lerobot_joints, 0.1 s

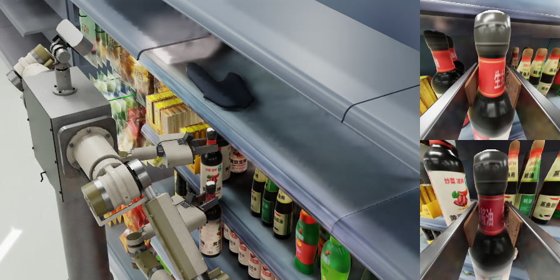R joints -76 53 -113 101 -73 -75, 381 -146 104, 97 23 -2, 23 -97 0, 33. L joints 56 85 -103 54 81 -83, 452 -30 220, 97 -24 -2, -24 -97 0, 33. Camera -428 -1586 1343, 42 74 -53, 87 -49 0
{"right_j1.pos": -75.8, "right_j2.pos": 52.5, "right_j3.pos": -112.6, "right_j4.pos": 101.2, "right_j5.pos": -73.3, "right_j6.pos": -75.4, "right_grip.pos": 39, "left_j1.pos": 56.2, "left_j2.pos": 85.1, "left_j3.pos": -103.1, "left_j4.pos": 53.8, "left_j5.pos": 80.9, "left_j6.pos": -83.0, "left_grip.pos": 40}

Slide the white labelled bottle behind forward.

{"right_j1.pos": -75.9, "right_j2.pos": 52.0, "right_j3.pos": -112.3, "right_j4.pos": 100.8, "right_j5.pos": -72.7, "right_j6.pos": -74.5, "right_grip.pos": 0, "left_j1.pos": 53.9, "left_j2.pos": 85.7, "left_j3.pos": -101.5, "left_j4.pos": 51.8, "left_j5.pos": 80.3, "left_j6.pos": -84.5, "left_grip.pos": 0}
